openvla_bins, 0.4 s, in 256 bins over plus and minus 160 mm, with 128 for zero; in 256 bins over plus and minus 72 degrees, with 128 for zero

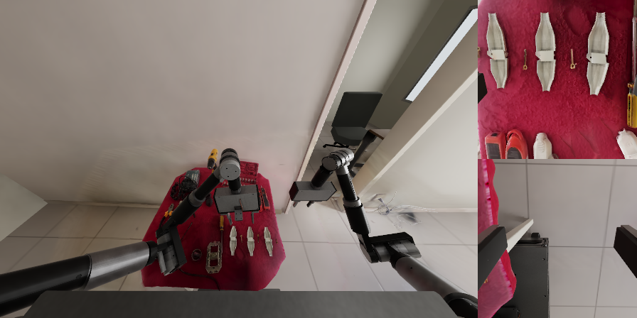R 301 221 641, 0 71 70, 100 0 0, 59. L 11 248 535, 13 87 47, -99 11 8, 81. Base. Camera 718, 0 -77 -63

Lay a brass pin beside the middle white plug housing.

done
